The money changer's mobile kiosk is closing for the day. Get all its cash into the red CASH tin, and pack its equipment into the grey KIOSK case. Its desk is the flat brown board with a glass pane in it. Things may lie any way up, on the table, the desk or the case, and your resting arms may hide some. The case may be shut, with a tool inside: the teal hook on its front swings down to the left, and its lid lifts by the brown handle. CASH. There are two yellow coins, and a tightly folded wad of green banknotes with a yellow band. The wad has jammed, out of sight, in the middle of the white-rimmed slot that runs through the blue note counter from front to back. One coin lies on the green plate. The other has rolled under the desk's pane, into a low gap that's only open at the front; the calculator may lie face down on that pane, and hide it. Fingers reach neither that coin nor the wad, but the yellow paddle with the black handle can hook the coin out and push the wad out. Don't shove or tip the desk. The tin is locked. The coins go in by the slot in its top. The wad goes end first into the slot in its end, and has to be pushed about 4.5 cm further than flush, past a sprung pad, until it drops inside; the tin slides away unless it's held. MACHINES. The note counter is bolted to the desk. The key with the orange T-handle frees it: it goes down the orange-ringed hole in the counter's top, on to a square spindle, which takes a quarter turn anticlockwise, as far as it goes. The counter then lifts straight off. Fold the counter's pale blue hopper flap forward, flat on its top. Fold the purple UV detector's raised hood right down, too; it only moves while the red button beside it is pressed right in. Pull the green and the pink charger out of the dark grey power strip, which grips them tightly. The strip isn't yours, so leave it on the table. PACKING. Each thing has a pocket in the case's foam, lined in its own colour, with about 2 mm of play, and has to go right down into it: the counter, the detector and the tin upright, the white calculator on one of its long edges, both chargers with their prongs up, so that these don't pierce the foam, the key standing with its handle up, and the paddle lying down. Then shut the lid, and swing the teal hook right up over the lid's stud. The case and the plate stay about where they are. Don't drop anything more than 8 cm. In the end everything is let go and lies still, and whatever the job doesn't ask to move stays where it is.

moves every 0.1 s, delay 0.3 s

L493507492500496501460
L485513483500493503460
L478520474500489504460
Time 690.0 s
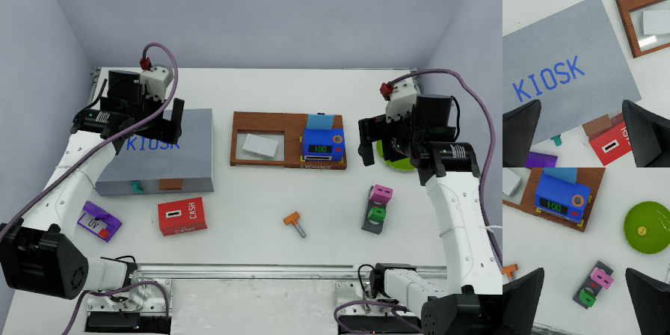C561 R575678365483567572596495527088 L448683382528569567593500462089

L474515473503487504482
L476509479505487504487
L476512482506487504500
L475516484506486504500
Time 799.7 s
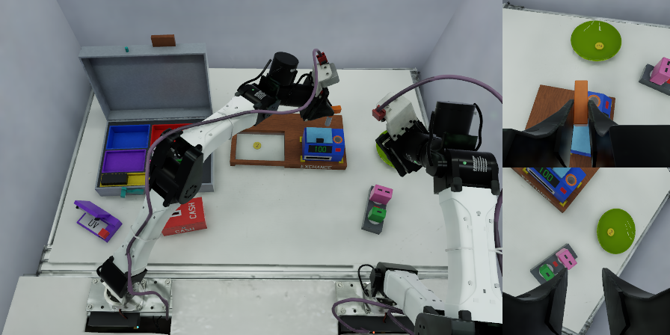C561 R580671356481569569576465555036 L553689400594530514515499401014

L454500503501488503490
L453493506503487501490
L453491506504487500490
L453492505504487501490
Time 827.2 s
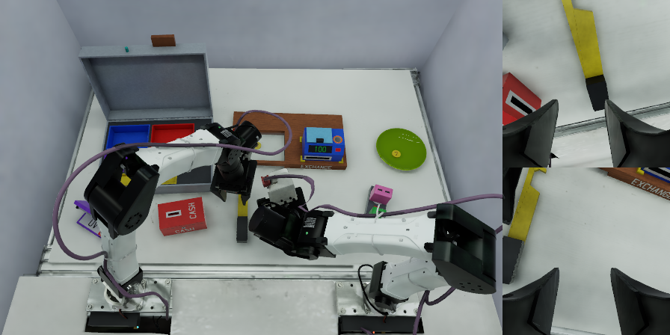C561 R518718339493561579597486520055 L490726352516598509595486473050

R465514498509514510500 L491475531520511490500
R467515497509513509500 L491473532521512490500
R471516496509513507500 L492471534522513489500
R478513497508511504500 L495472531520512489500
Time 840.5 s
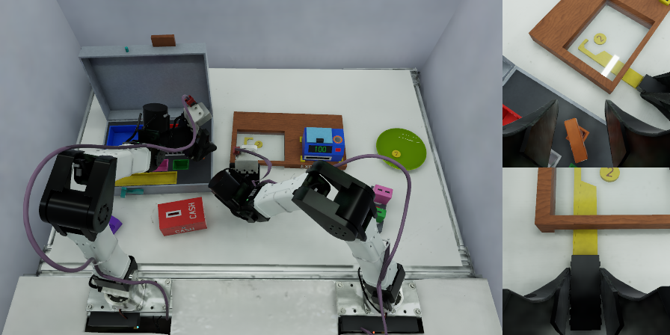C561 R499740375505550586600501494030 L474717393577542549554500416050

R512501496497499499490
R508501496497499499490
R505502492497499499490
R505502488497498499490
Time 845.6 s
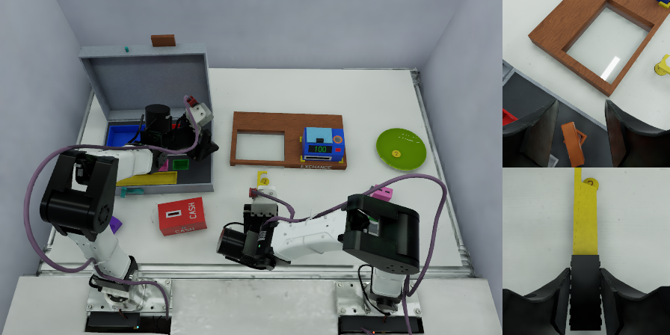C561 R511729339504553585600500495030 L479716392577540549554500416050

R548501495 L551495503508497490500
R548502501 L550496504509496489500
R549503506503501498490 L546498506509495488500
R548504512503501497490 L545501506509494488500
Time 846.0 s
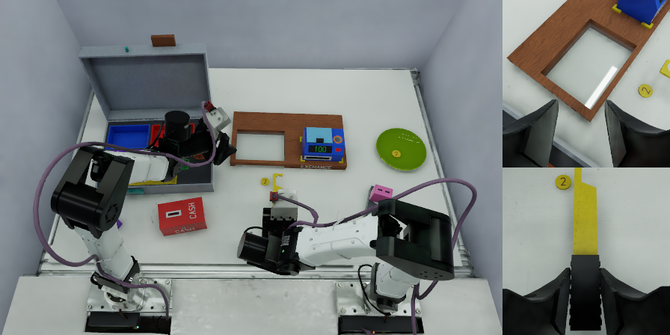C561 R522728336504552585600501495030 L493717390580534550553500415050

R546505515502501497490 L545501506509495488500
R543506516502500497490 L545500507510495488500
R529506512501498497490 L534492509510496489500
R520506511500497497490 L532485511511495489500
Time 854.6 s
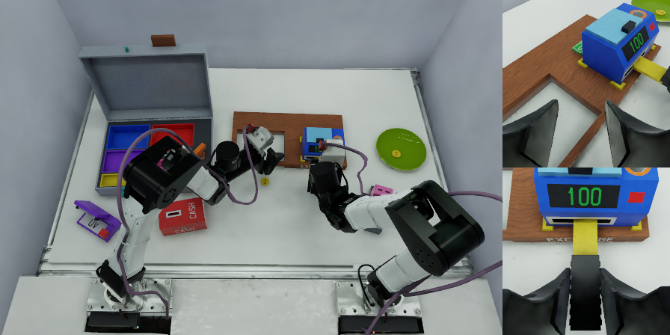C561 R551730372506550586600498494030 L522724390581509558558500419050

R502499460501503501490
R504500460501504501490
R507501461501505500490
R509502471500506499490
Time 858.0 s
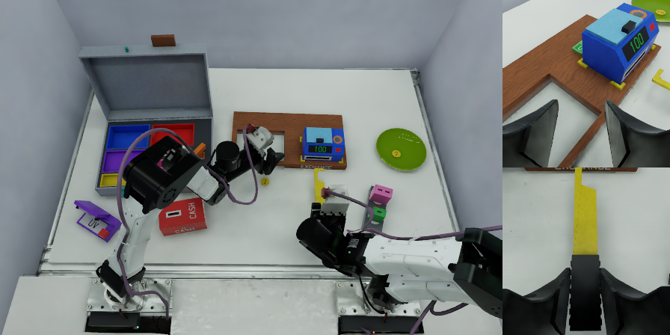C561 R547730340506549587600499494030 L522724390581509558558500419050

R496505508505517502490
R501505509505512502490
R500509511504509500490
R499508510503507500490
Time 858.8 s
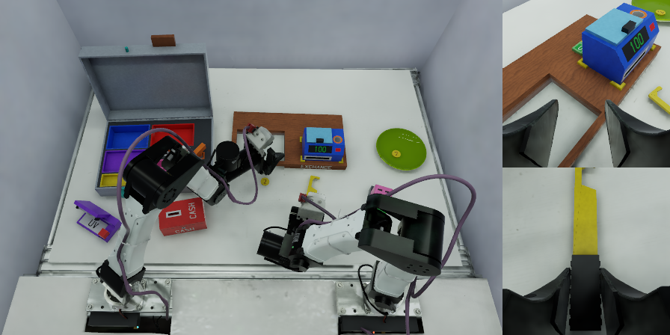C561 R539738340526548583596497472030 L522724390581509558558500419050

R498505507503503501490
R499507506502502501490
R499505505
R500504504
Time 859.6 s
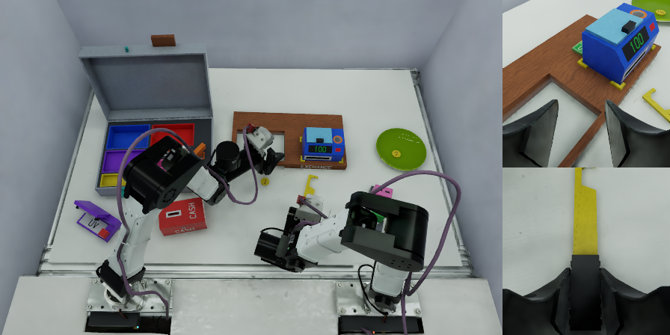C561 R537740342526545585595501470030 L522724390581509558558500419050

R504504501498501498490
R503504500
R502504499
R502504499
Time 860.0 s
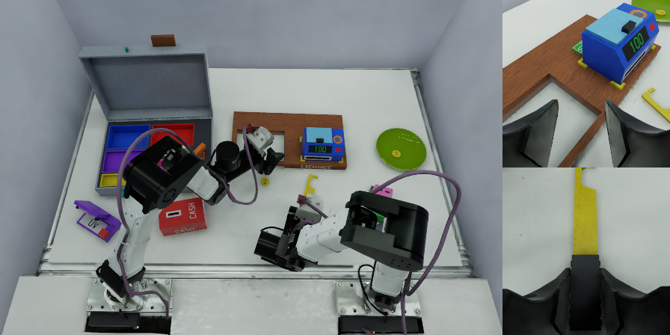C561 R538740342527545585595501469030 L522724390581509558558500419050

R502503498
R501503498
R501503497
R500503497
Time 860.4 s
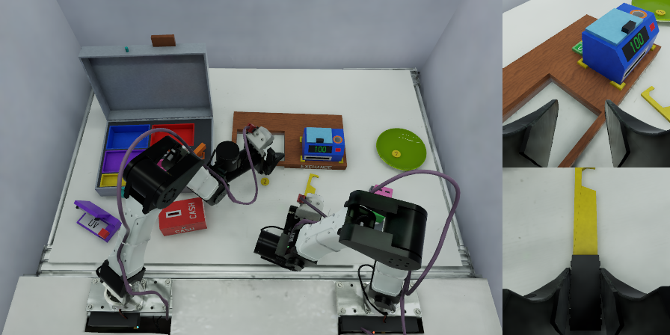C561 R538740343528544585595500469030 L522724390581509558558500419050

R500503497
R500503498
R500503498
R500503498
R500503498498500500525 L504496502499504502538
R501502498499500500525 L509491504498508505538
R500499497499500500522 L516485505497514508528
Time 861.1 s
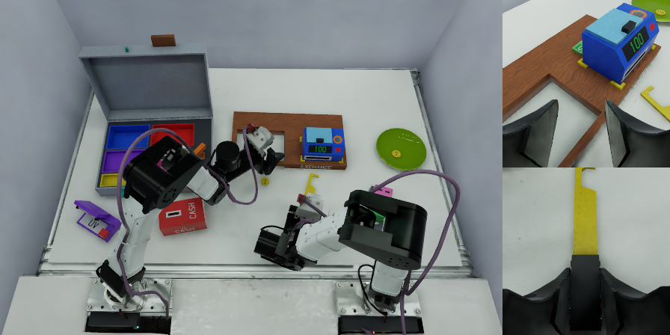C561 R538740343528544585595500469030 L522724390581509558558500419050

R499497496 L520479505496518511500
R498491492 L521474503496521513500
R497484490 L522472500496523514500
R497472486498499500500 L521476496494525515500
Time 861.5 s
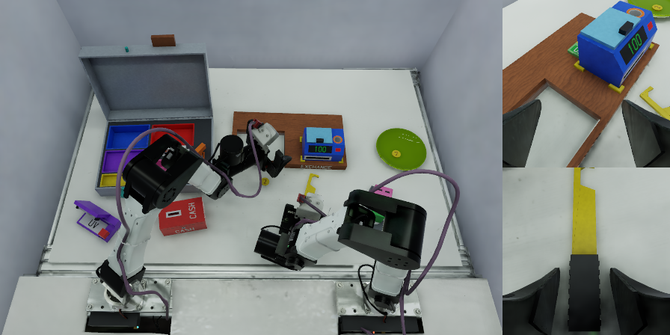C561 R538740343528545585595500469054 L526723393585515551551502414088

R495460485498498501500 L519482493493525516500
R495447493497496503500 L516486491492524516500
R497441501495495505500 L513492490491523516500
R501449505495495503500 L508504488490519515500
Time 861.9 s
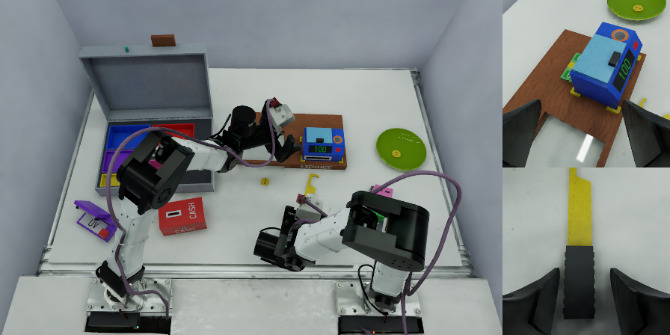C561 R538738339529550582595496469054 L535712397591524534533507406088

R504451508492493501500 L506519486488519516500
R504452510490491499500 L506527484487519517500
R504454509490491499500 L507524485488518515500
R502449510490490501500 L507525484490516513500
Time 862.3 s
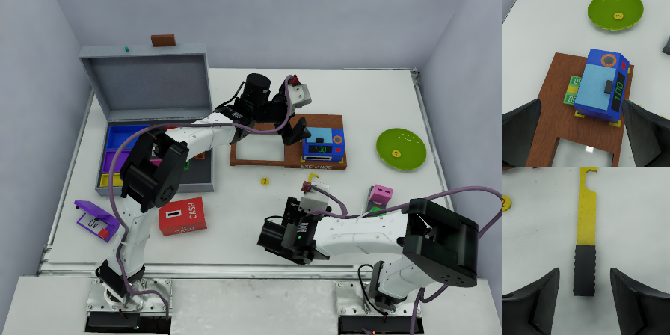C561 R537724339521559578596501473054 L541703398593533518516510402088

R502452508489489500500 L505528482490514511500
R504455507489490500500 L505529483491513509500
R503465505493492500500 L503525483491510507500
R503470502495493500500 L504523482492508505500
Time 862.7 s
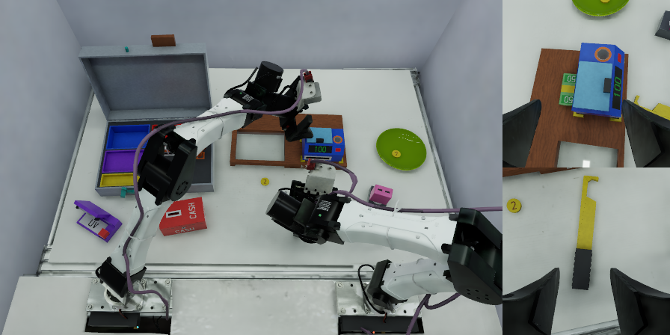C561 R538712342515569570598500480054 L544707400590544506503508400088

R503473502496494500500 L506519481493507503500
R503471505498495501500 L509514484495506501500
R501470507499496502500 L510513485496506500500
R501474506501497502500 L509511486496505500500
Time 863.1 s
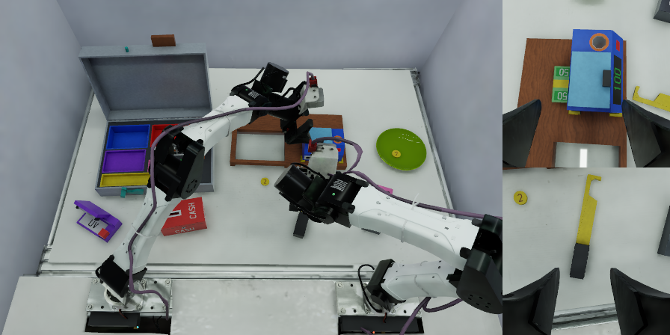C561 R539705342510577563599497487054 L545714399587550500498504400088

R501479504502498502500 L508509487496504500500
R501483504504500502500 L508508489496504499500
R501485505505501502500 L509508489497504499500
R500484507506501502500 L510509490497504499500
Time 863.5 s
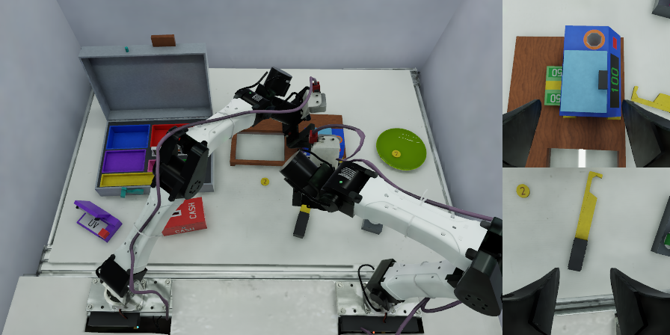C561 R539701343507581559600498491054 L546718398586551498496502400088

R499484508507502502500 L509507490497503499500
R499484508507502503500 L509503490498503498500
R499485508507502503500 L507500491498503498500
R501488506506502501500 L506500492498503498500
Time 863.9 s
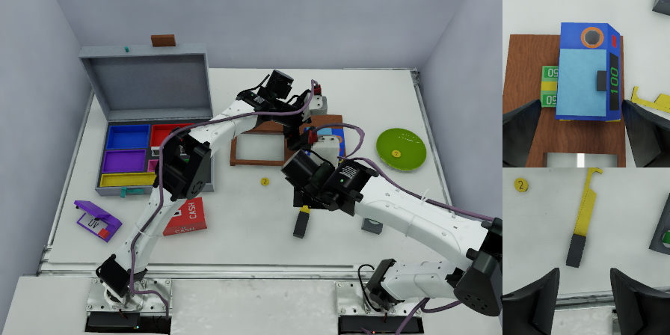C561 R540701342507582557600497493054 L547721398586551497495501400088

R501492505505502501500 L505500491497503499500
R500496504503501500500 L505501491497503499500
R500500502 L504501492497503499500
L503501493498502499500
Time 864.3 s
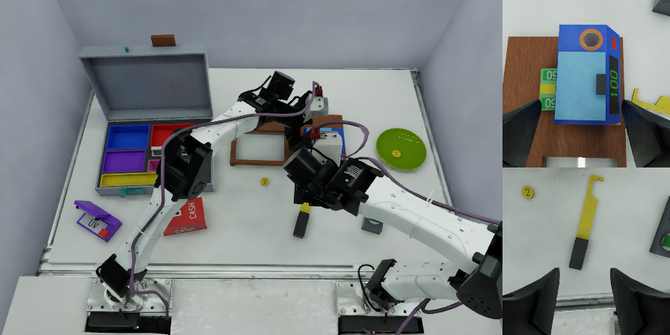C561 R540697344506579561600499492054 L548721398586551497495502400088

L502500495
L500500498
hold
hold
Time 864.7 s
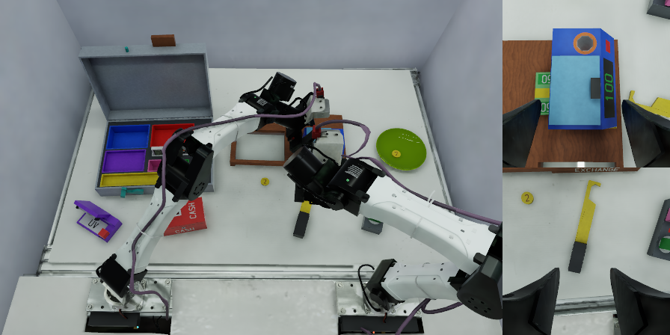C561 R540697344507578562600498491054 L549721396586550494493501400088

hold
hold
R500502499
R500502499
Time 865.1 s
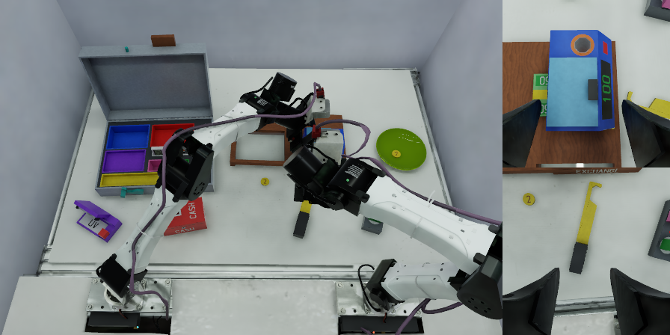C561 R540697344506578562600499491054 L549721395586550494493500400088

R501502499
R501502499
R501502499
R500502499 L500498501
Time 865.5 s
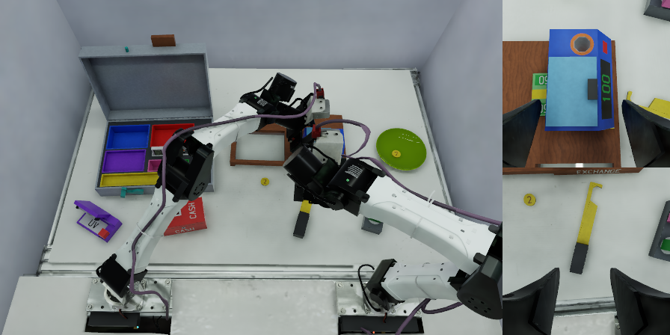C561 R540697344506578562600499491054 L549721395586550493493500400088

R500502499 L500497501
L500498501
L500497501
L500497501
L500497501
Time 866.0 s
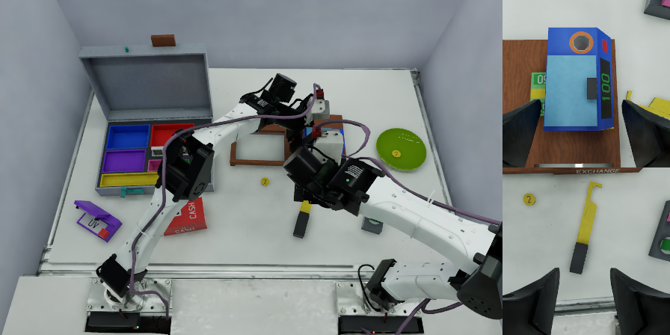C561 R540697344506578562600499491054 L549721395586550493493500400088

L500497501
L501501500
L503504500
L505508500
L507512499
L509517499
L510521498
L508523498
L506524500
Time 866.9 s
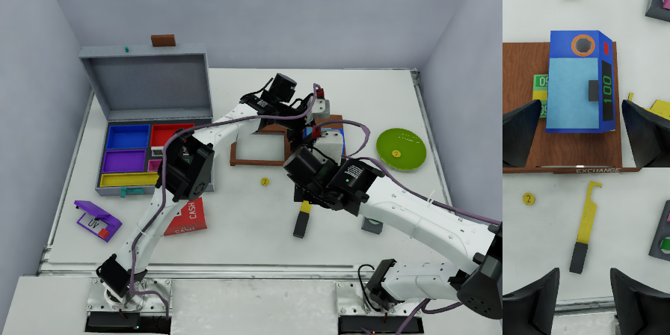C561 R540697344506578562600499491054 L550721396587549494493501400088

L506520502
L506519503
L506516503
L507515502
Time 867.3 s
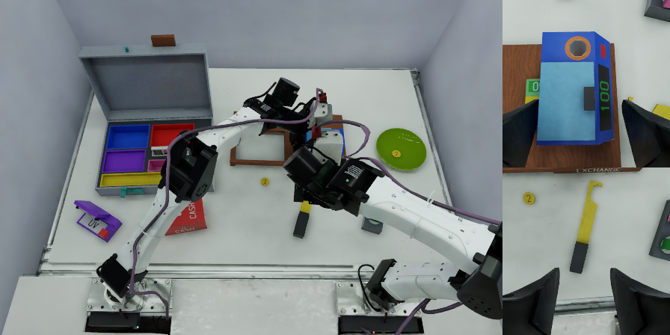C561 R540697344506578562600499491054 L552725394587549493492500400088

L508513503
L508511503
L506510503
L504510503
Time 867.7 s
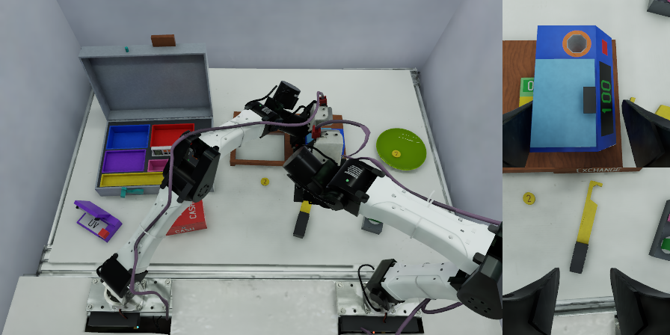C561 R540697344506578562600499491054 L553728394587549493492499400088

L503508503
L503509503
L503509503
L502508502
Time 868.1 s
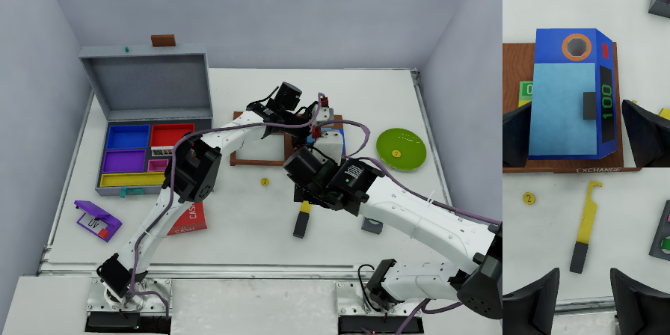C561 R540697344506578562600499491054 L554728394587549493492500400088

L502506501500500501476
L501501500500500500476
L501498501500500500482
L500498499500500500488
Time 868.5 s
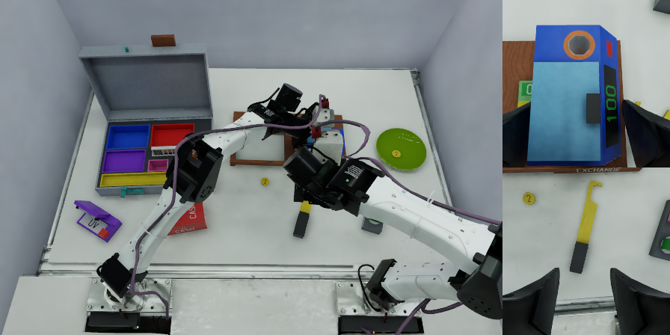C561 R540697344506578562600499491054 L554731395586550494493500400082

L500498499500500500488
L500498500500500500488
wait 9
L499495500
L499492501
L498488501500500499490
L498484502
L498481503500500497490
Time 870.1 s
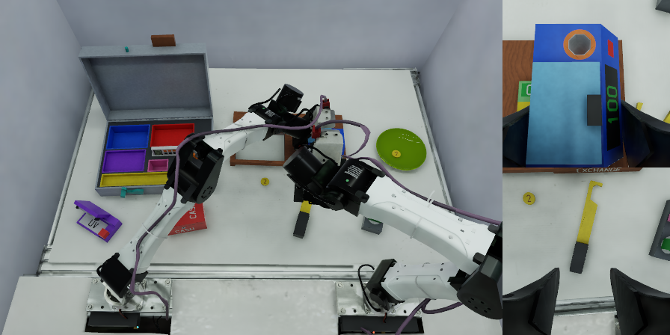C561 R540697344506578562600499491054 L554731395586551494493500400076

L498477503500500497490
L498474502500500496490
L498470503500500496490
L498471502500500496490
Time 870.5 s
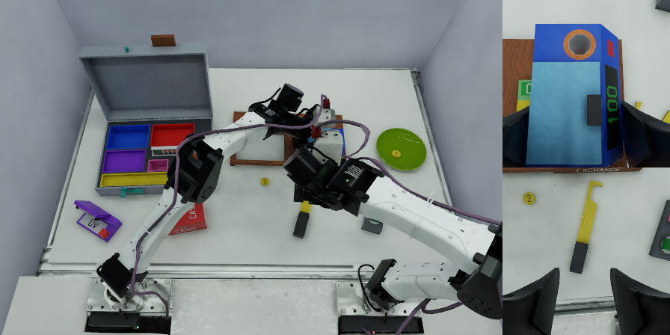C561 R540697344506578562600499491054 L554731395586551494493499400076

L499471502500500496490
L499471502500501496490
L499471502500500496490
L498471502500500496490
L499473502500501496490
L500473501500501496490
L500474501501501496490
L501476501502502496490
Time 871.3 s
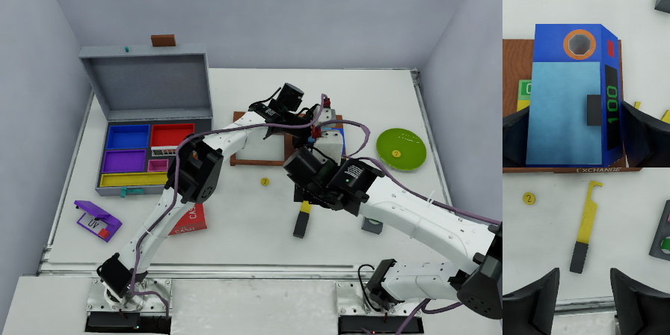C561 R540697344506578562600499491054 L554730395585552494494499400076

L501477501502502496490
L501478501502502496490
L501479501502502496490
L501481501502502496490
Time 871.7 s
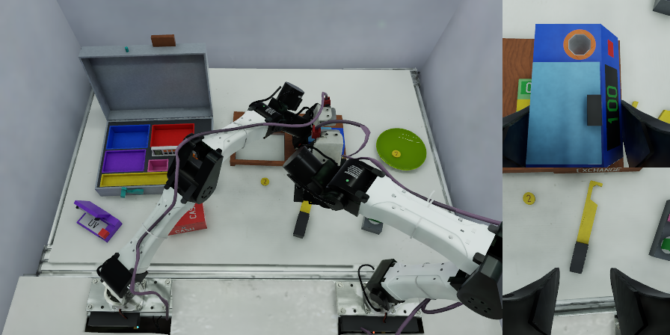C561 R540697344506578562600499491054 L554729395585552494494497400076

L502487502502501496490
L505496502503501497490
L506507501
L505512502
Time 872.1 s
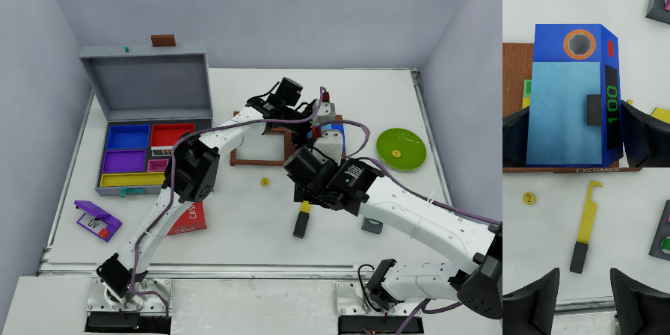C561 R540697344506578562600499491054 L553722395587550493494497400076

L504512503
L503513503
L502514502
L500516500
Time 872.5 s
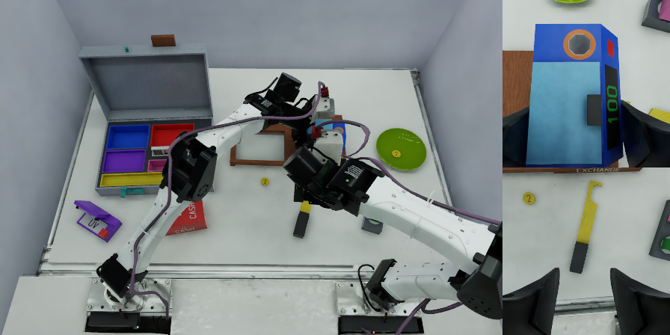C561 R540697344506578562600499491054 L553720395588548493493499400076

L499517499499499503490
L499516499498499503490
L499513499499499503490
L499510500
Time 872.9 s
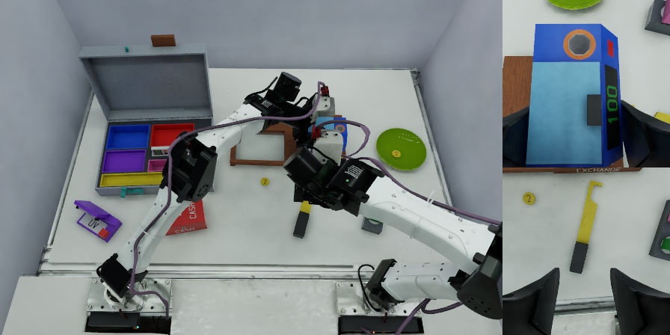C561 R540697344506578562600499491054 L554720396588546494493500400076

L500508500
L500505500
L500503499
hold
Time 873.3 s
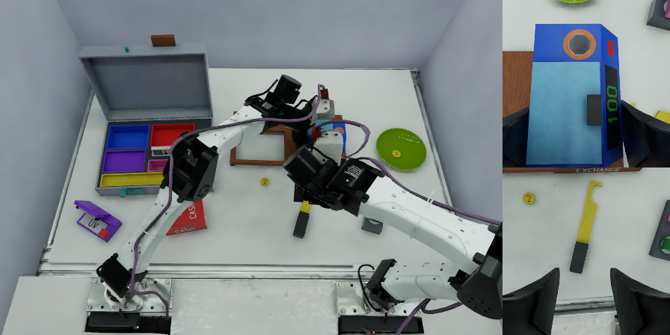C561 R540697344506578562600499491054 L554723396588548494494500400076

L499497500
L499497500
L499497500
L499497500
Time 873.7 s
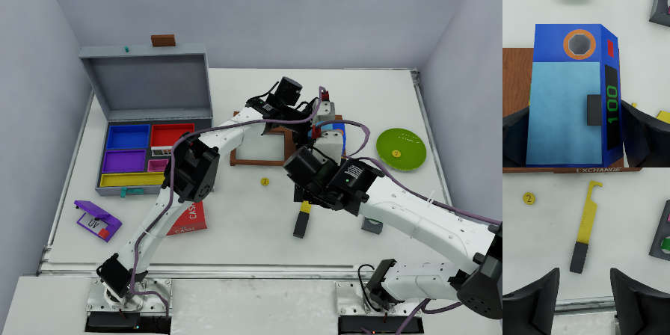C561 R540697344506578562600499491054 L554724396587549494494500400076

L499497500
L500497500
L500496500
L500496501
L500496501
L500490501
L500483501
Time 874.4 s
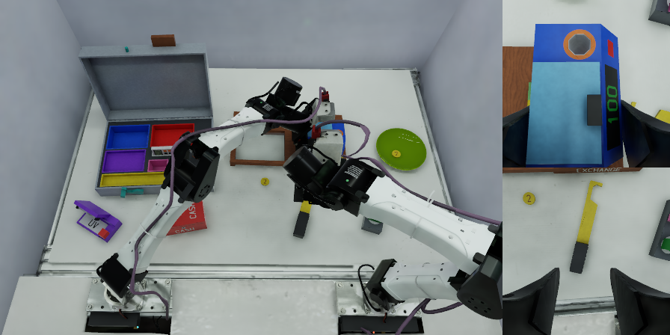C561 R540697344506578562600499491054 L553724395587549494494499400076

L500473501
L501464501
L499460495499498500490
L496461487497496501490
L486468475492491505490
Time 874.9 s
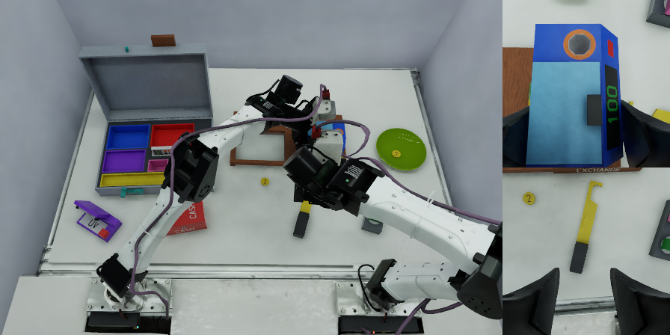C561 R540697344506578562600499491054 L554720395587549494494499400076

L479466465489486507490
L483464471492487504490
L485459474494484502490
L484462477494482502490
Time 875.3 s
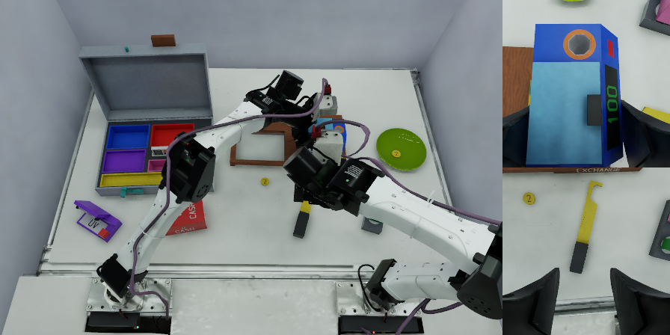C561 R540697344506578562600499491054 L550718390583555495499491400076

L484474482495483503490
L481476479493481504490
L479476478493479504490
L482481482494483503490
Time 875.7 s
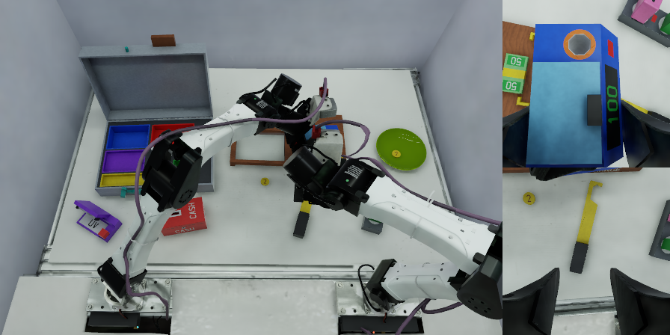C561 R540697344506578562600499491054 L544710380580560500513484402076

L478480490496480502490
L474482497498477501490
L463490502498471502490
L460491506499469502490
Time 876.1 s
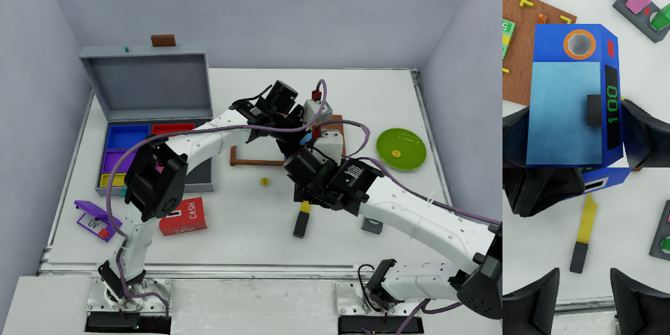C561 R540697344506578562600499491054 L539706374576564507527479406076

L461488513501467501490
L462487516503466500490
L460488517503466500490
L458490518503465500490
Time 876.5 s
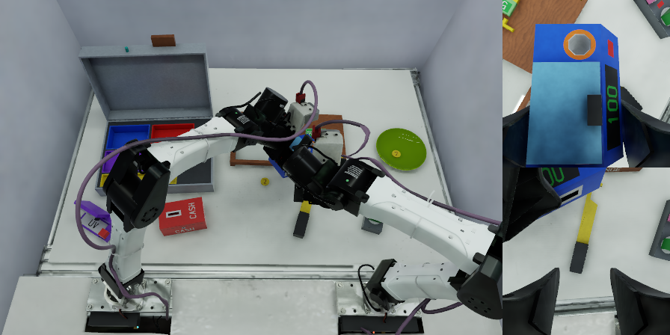C561 R540697344506578562600499491054 L527707371568570520549477416076

L456491519503465501490
L455493520504464501490
L454493518504464501490
L452495517504464502490
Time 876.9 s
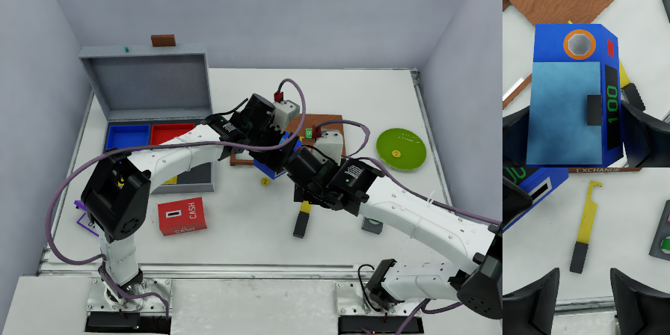C561 R540697344506578562600499491054 L517706372557573537570479432076

L451495516503464502490
L449496515503464503490
L446499513502463504490
L444501510501463505490
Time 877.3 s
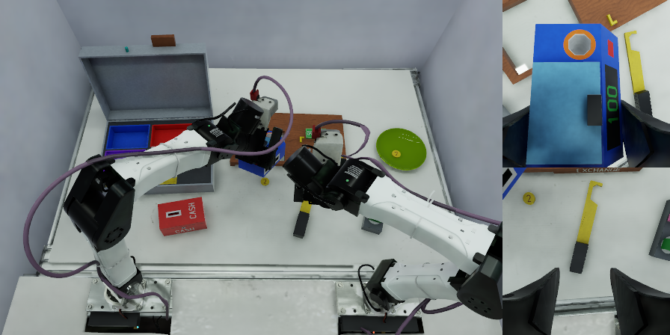C561 R540697344506578562600499491054 L506705374544574551586480453076

L443503508501463506490
L442503507501463507490
L440503507501463507490
L439503506501463508490
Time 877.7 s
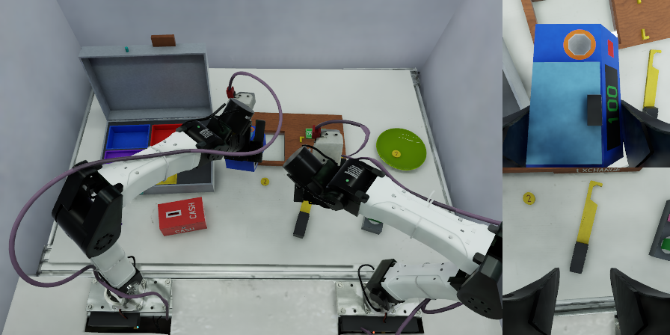C561 R540697344506578562600499491054 L496704376527575560596482479076

L437504505501463508490
L436504504501462509490
L436503502501463510490
L435502502501463510490
